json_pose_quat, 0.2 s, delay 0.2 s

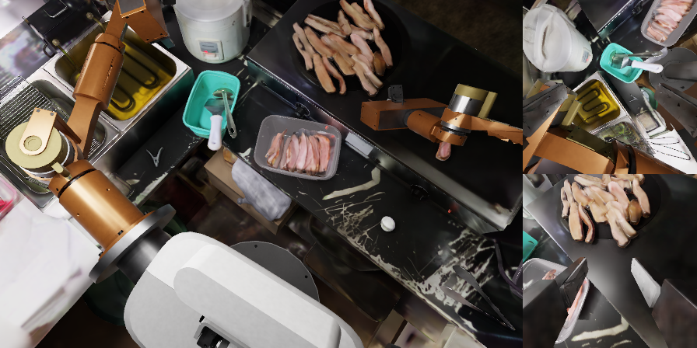R 547 -20 231, 52 45 -73, 60 -80 -6, 42. L 355 444 421, 25 -3 -97, -68 -72 -16, 84. Camera 11 8 980, 28 17 -95, 51 -86 0
{"right": {"position": [0.547, -0.020, 0.231], "rotation": [0.143, -0.886, -0.285, -0.338], "gripper": 0.042}, "left": {"position": [0.355, 0.444, 0.421], "rotation": [0.036, -0.919, 0.373, -0.123], "gripper": 0.084}}

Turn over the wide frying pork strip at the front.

{"right": {"position": [0.553, 0.088, 0.219], "rotation": [0.192, -0.808, -0.359, -0.425], "gripper": 0.041}, "left": {"rotation": [0.036, -0.919, 0.373, -0.124]}}
